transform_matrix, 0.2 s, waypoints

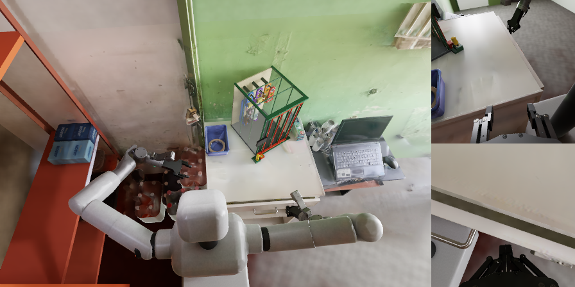R 217 -433 -61, 56 24 -79, 40 -92 0, 0. L 374 108 147, -19 -89 -42, -98 22 0, 51. Camera -133 -25 1241, 52 -1 -85, -5 -100 -1
right matrix: 0.727 0.399 0.558 0.217 0.317 -0.917 0.243 -0.433 0.609 0.000 -0.793 -0.061; gripper: 0.000
left matrix: -0.094 -0.977 -0.193 0.374 -0.411 0.215 -0.886 0.108 0.907 -0.004 -0.421 0.147; gripper: 0.051

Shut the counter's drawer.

right matrix: 0.722 0.399 0.566 0.224 0.316 -0.917 0.244 -0.433 0.616 0.003 -0.788 -0.060
left matrix: -0.093 -0.977 -0.192 0.374 -0.411 0.214 -0.886 0.108 0.907 -0.004 -0.421 0.147; gripper: 0.052
